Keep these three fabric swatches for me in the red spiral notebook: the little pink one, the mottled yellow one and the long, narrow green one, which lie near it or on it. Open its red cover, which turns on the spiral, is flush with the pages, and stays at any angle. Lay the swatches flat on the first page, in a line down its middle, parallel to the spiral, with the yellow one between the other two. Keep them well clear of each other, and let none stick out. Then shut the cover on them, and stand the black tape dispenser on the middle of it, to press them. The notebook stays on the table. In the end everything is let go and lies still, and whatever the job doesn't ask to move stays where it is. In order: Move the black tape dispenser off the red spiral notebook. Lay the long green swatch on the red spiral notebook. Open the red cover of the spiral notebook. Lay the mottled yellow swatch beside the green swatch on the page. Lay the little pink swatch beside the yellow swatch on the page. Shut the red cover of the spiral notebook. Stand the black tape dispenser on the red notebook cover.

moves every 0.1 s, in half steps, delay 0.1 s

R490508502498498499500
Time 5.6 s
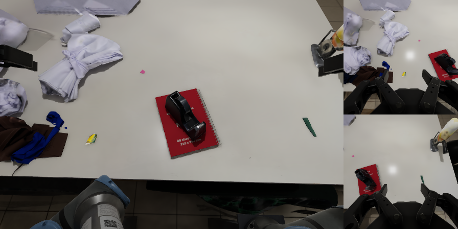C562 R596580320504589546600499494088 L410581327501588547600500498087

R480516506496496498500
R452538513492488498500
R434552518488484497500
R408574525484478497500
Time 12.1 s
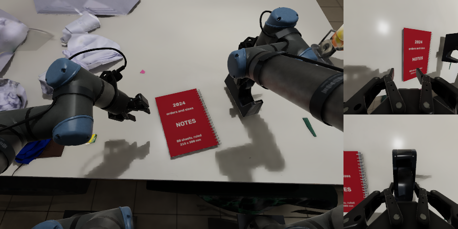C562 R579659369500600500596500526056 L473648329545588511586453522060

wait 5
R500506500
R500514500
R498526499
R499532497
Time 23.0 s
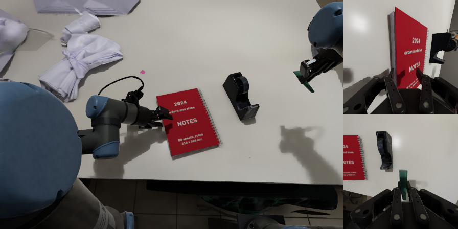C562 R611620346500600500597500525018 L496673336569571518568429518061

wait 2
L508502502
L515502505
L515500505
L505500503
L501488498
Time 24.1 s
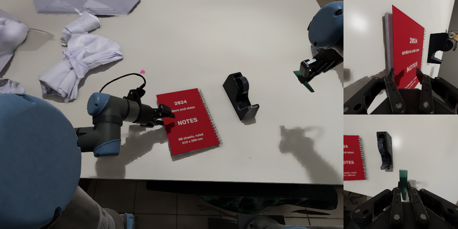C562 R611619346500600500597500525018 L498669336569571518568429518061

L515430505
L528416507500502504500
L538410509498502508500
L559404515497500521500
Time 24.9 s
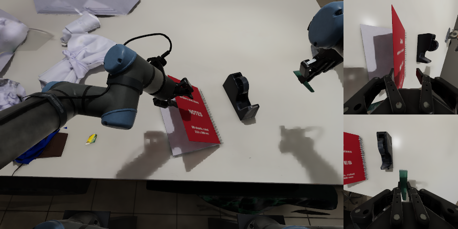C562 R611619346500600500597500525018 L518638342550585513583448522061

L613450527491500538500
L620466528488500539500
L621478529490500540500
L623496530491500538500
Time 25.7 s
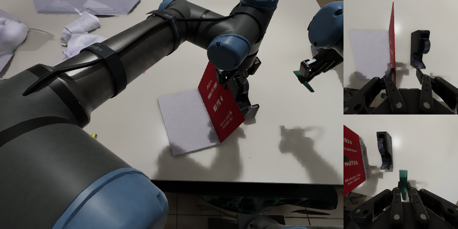C562 R611619346500600500597500525018 L558632352509600502596491525061

L547518509495500515500
L519510502497502505500
L509504500
hold
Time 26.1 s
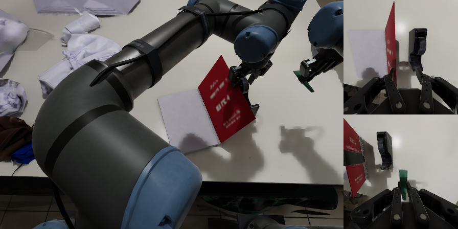C562 R611619346500600500597500525018 L565635354500600500597500525061

hold
hold
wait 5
L500486500
L500474500500502500500
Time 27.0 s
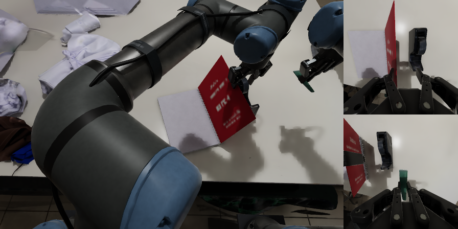C562 R611619346500600500597500525018 L565635354500600500597500525061

L488448497500508500500
L478432494500512500500
L428446484500516500500
L388474476500518500500
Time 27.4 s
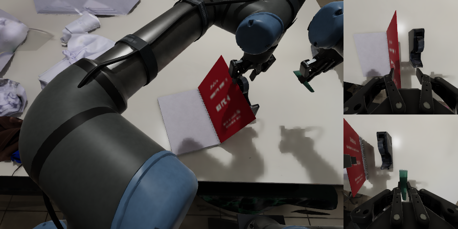C562 R611619346500600500597500525018 L561624352500600500598500518061

R488502497 L355498465500520500500
R477502493 L358502464502520501500
R446504483 L360516460500518500500
R424504477 L362526459500518500500
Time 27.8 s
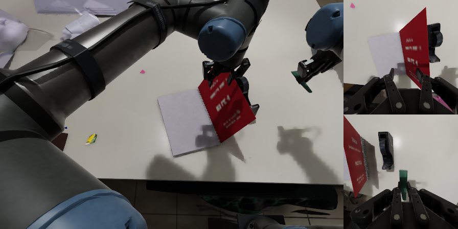C562 R607619345500600500597500525018 L535625345500600500600500505061

R390504470 L364538455500518500500
R375504465 L367546455500520500500
R360506460 L369550454500518500500
R360506460 L371552454500518500500
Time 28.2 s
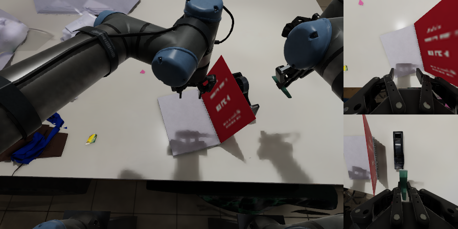C562 R588620340499600500597500525018 L513632338500600500600500495061

R359508462 L370550452500518500500
R361510461 L369552454500520500500
R373544464 L369552454500520500500
R385574468 L371552454500518500500
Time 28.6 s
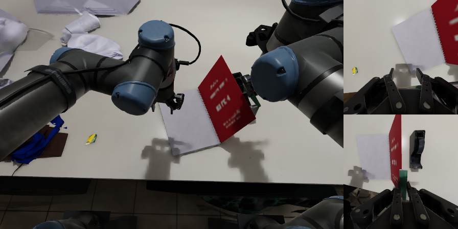C562 R562622333499600500597501525018 L489641329500600500598500483061

R398602472 L369552454500518500500
R402608473 L369552454500518500500
R407612476 L369552454500520500500
R408614474 L372552453500518500500
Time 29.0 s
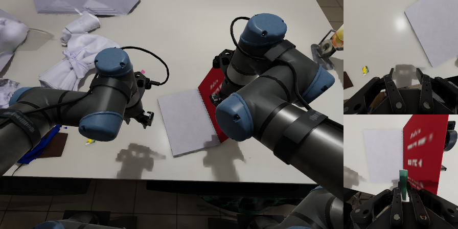C562 R543639328499600500597501525018 L466651320500600500596500471061

R413616474 L372552453500518500500
R414618475 L374550453500518500500
R433618482 L388544460500516500500
R451616486 L404538465500514500500
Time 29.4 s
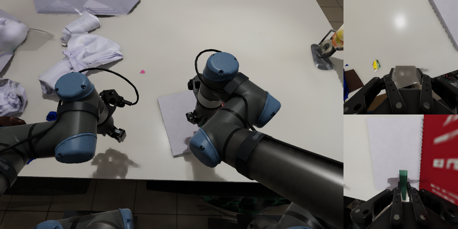C562 R526659323499600500597501525018 L442660311500600500591500459061

R477596492 L436526476500510500500
R489576495 L455518483500506500500
R499546497 L481508493
R501532498 L490504498
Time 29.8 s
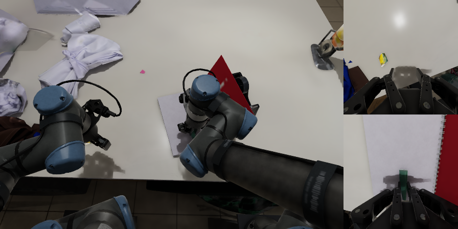C562 R521676322499600500597501525018 L431665307500600500589500454061

R503514499
R503510499
R503504499
R503504499
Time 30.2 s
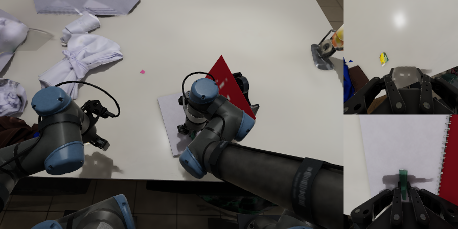C562 R521678322500600500597500525018 L430665307500600500589500454061

hold
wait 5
R500500500498500499537
R500500500498500499537
R499498502500500500537
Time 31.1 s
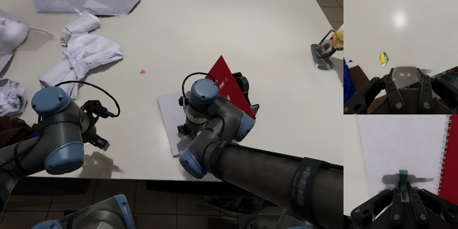C562 R522679322500600500597500525023 L430665307500600500589500454061

R499498502500500500527
R499498502500500500514
hold
hold
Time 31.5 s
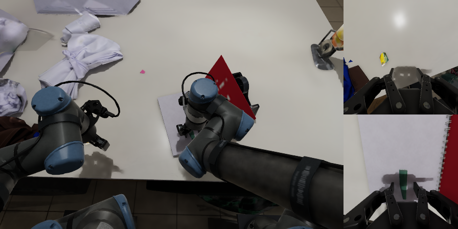C562 R522678322500600500597500525055 L430665307500600500589500454061

hold
R500488500
R500478500
R503448504
R505426509
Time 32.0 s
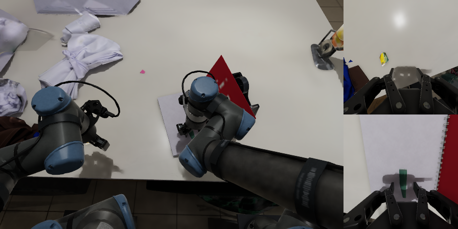C562 R522676322500600499597500525054 L430665307500600500589500454061

R512396526
R520384538
R526376552 L490504506500498500500
R529376556 L482508514498494499500
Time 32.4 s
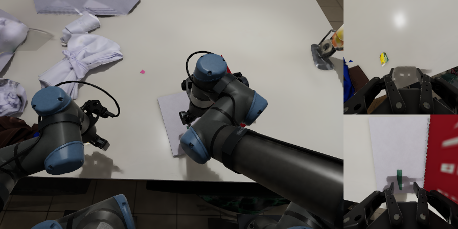C562 R525655328500600500597500525054 L430665307500600500589500454061

R532376559 L460516532497488501500
R532376559 L444520544497482501500
R542382560500500500504 L430540553496476503500
R551386560 L430554553496474503500
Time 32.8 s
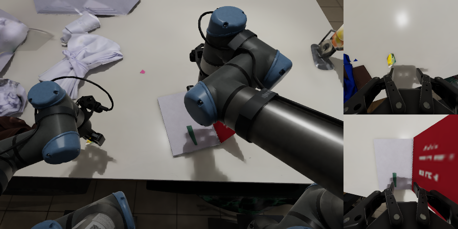C562 R531632339500600500597500525054 L421669314500600499593500464061

R578416555496500518505 L452564537497484501500
R597440548491500538500 L473558520498494499500
R603474535488500543500 L492544503
R588486529491500538500 L497530501
